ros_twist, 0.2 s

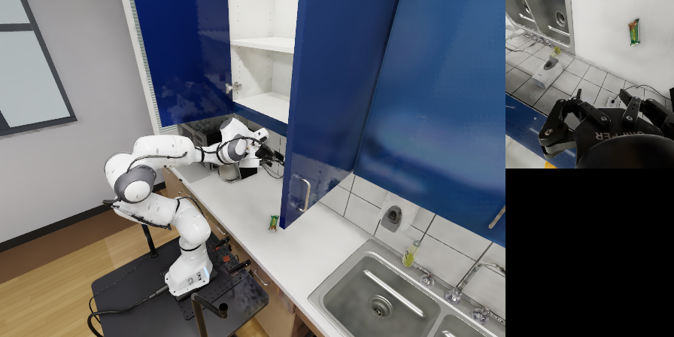R 473 -41 659, 65 -28 -71, -8 90 -44, 87. Camera -245 -722 1275, 53 65 -54, 77 -63 0

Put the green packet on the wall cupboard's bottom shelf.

twist: {linear: {x: 0.001, y: 0.007, z: -0.132}, angular: {x: -0.21, y: 0.03, z: 0.17}}
gripper: {position: 0.087}
